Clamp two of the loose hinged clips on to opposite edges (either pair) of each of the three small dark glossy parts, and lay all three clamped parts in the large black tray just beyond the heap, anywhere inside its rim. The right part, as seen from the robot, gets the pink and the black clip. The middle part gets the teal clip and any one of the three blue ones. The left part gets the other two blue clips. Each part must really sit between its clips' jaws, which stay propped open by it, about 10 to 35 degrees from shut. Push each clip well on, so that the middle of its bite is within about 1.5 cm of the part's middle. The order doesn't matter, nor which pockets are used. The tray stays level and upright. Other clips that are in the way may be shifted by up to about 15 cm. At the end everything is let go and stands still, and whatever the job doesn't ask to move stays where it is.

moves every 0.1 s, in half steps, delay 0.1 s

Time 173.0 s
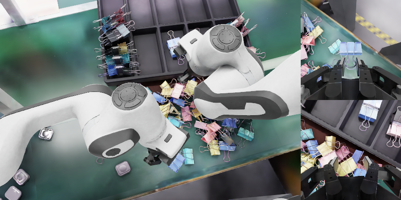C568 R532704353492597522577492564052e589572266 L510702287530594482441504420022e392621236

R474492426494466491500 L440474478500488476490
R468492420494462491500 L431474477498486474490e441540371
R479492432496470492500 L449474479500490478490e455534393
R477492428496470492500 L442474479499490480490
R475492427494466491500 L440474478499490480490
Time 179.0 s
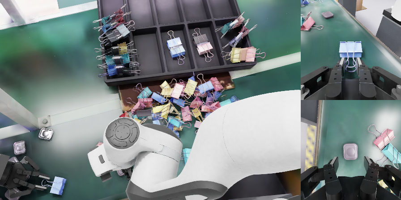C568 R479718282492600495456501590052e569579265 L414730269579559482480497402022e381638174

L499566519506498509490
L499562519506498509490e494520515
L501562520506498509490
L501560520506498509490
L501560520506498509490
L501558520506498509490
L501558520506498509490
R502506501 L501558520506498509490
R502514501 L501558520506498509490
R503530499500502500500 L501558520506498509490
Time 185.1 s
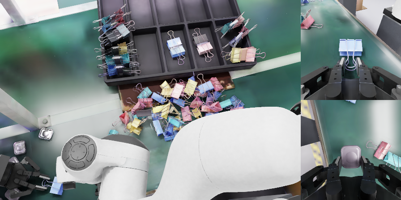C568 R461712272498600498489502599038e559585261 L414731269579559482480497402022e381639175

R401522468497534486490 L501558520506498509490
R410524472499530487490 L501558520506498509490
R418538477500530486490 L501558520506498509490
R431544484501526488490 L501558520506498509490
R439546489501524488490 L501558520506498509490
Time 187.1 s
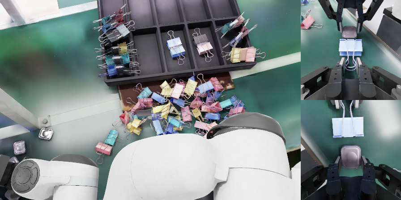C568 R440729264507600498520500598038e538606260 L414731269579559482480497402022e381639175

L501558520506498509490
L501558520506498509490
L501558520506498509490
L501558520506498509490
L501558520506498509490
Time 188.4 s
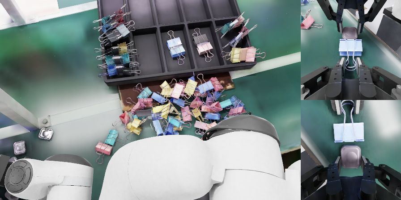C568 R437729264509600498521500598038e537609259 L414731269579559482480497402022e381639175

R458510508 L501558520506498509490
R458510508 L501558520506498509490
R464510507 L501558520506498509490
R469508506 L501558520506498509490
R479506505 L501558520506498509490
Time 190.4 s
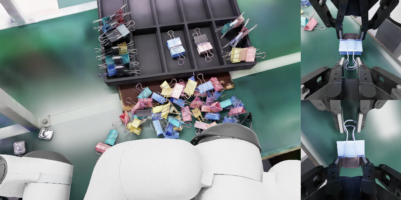C568 R428724266509600499520499598038e533616259 L411727270579559483481497402022e382635175

R508496498498496503531 L504494498
R508496498498498503523 L504494498
R508496498498498503514 L504494498
R508494498498498503505 L504494498
R508494498 L503494499
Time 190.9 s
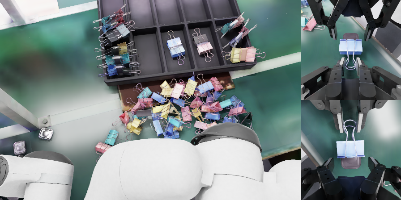C568 R428725266508600499519500598068e533615259 L411726270579559482481497402022e382635175

R506494499 L503496499
R502494497 L503498499
R501498496 L504498498
R498500496 L504500498
R497502498
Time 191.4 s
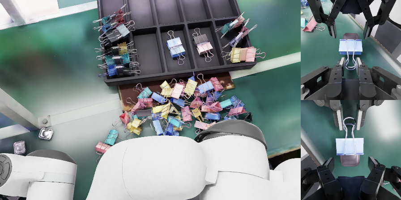C568 R429723266508600498518500598068e534613259 L411726270579559482480497402022e382634175

R497504498
R497504501
R497502501
R498492499
R500482500
R504460501500508500500
R509440501500514500500
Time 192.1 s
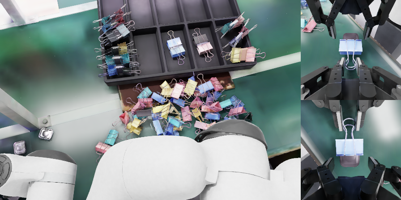C568 R429722266507600498519501598068e535612259 L411726269579559482480497402022e382634175

R518424503502526501500
R530416502503538499500
R545424505504548501500
R559434507504554501500
R571456513504558501500
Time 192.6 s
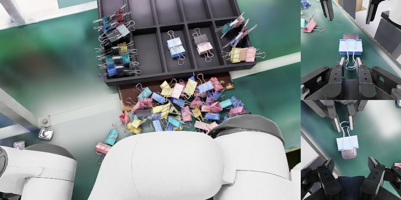C568 R430709266504600497537502593068e540604259 L411726269579559482480497402022e382635175

R578472517505560503500
R586486520504562505470
R590494521504562505470
R594494519502562504474
R594492519502562504483
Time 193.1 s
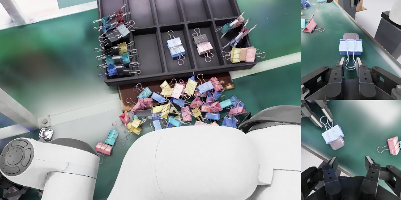C568 R442707270499600497567503574046e549592258 L412726269579559483480497402022e382635175

R592490518501562506492
R590488518501560506500
R590488518500560507500
R588488517500560507500
R586488516500562507500
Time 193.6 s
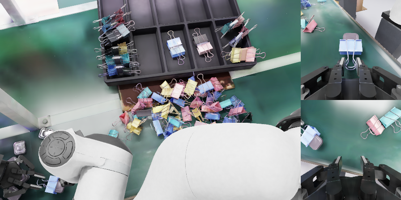C568 R456707274495600497588506547038e558583256 L412726270579559483481497402022e382635175

R586488516498562506500
R585488515498562506500
R583486516497560508500
R581486517497560508500
R581486517495560507500
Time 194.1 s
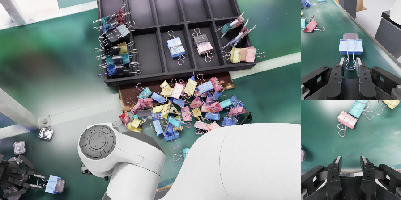C568 R471707277490599497599511512038e568577253 L411726270579559483481497402022e382635175

R579486516495560507500
R579486516494560508500
R577488515493560507500
R577488515493560507500
R576486516493560507500
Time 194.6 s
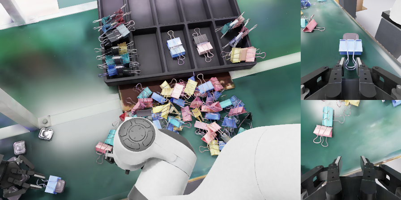C568 R485707281485599497596514477038e577572251 L411726270579559483481497402022e382635175

R575486515493560507500
R575486515490560508500
R573486514490560508500
R573486514490558508500
R572486516490558508500
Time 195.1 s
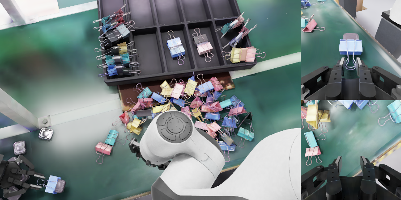C568 R499707285480598497582515444038e586569248 L411726270579559483481497402022e382635175

R570486515490558508500
R570484515487558508500
R569484513487558508500
R569484513487558508500
R566488514487558508500
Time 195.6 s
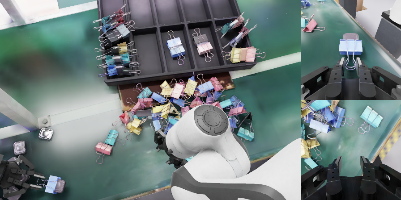C568 R513707289476597498557512419038e594567245 L411726270579559483481497402022e382635175

R562490512484556509500
R541490507488542506500
R530498506488540506500
R521504505490538508500
R515510503490536508500
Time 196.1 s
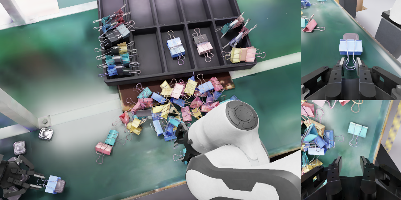C568 R524708292472596498531507405038e599566244 L411726270579559483481497402022e382635175

R510514500491530506500
R503516499492522504500
R497516501493516503500
R493518503494514501500
R491516503496512502500
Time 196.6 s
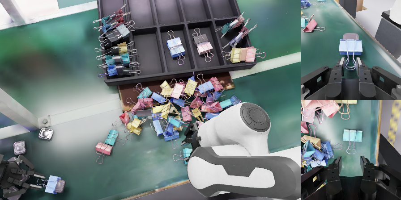C568 R528711292469595498515503401038e599566245 L411726270579559483481497402022e382635175

R489516505496510502500
R487516505496510502500
R483512507496508502500
R480508508
R475504507
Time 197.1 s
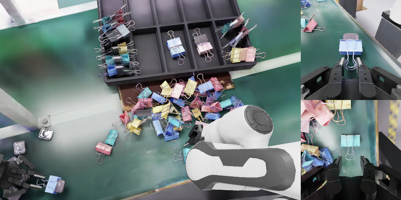C568 R531714292469595498508500400038e597567246 L411726270579559483481497402022e382635175

R473500508
R473498508
R473498508
R477500506
R485502504
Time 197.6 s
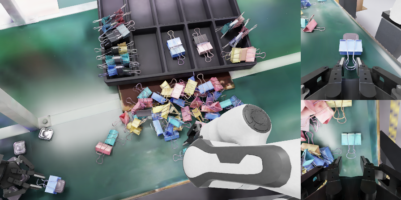C568 R528714292468595498508500400038e595567247 L411726270579559483481497402022e382635175

R494502501
hold
hold
hold
hold
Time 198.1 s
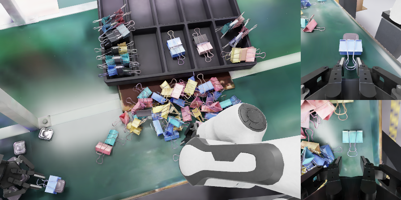C568 R527714293468595498508500400038e594567247 L411726270579559483481497402022e382635175

hold
hold
hold
hold
hold
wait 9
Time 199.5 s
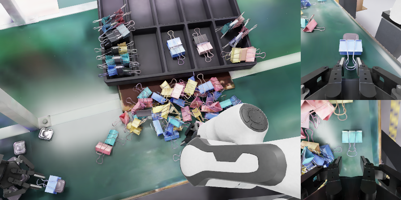C568 R527714292468595498508500400038e594567247 L411726270579559483481497402022e382635175

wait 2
R498508499 L500500500501500503490
R498516499 L502500501501500506490
R497530498 L503500502503500514490
R494540498 L507498505504500519490
R488542499 L509496504502498521490
R482542502 L510494502505498525490
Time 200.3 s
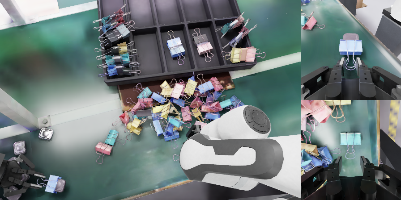C568 R529716291467594497508500400038e592568248 L411727271576563483480497402022e382634175

R481540504502502497500 L507494497505498528490
R479538505 L507494493505496528490
R482538505 L506494492505496528490
R485532507 L505494489504498522490
R485530507 L505494489505498525490
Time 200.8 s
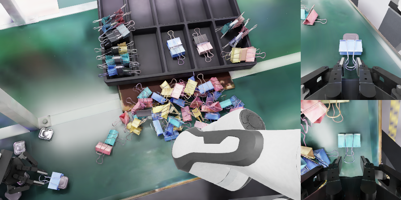C568 R527720291466594497508499400038e586569250 L412727273567573485482497402022e383630173

R485528507 L507494490505496528490
R487524505 L507494490505496528490
R488520506 L506494487505498525490
R489518505 L506492485503498517490
R489516505 L504492483502498511490
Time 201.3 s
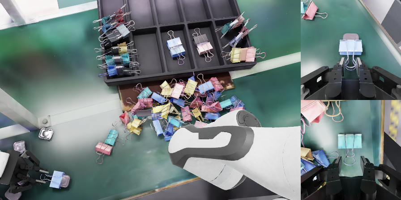C568 R526722291467594497508499400038e582570251 L413727274558581488483497401022e385626172

R492514504 L501492484502498508490
R492514504 L500494486500498507490
R495512504 L502492487501500506490
R497510505 L502494487
R499506504 L501494491
